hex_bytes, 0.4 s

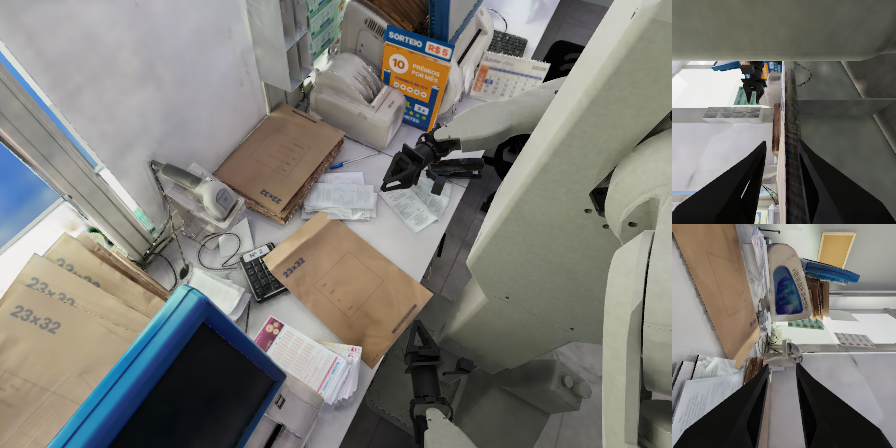R 118 710 540, -74 -1 -68, 0 -100 1, 32. L 179 839 228, -4 1 100, 0 100 -1, 37. Camera 843, -1 86 52, 100 1 0

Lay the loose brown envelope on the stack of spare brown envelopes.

8347E580B8088047FBA0E7A581E8DA7E38007FEFFF
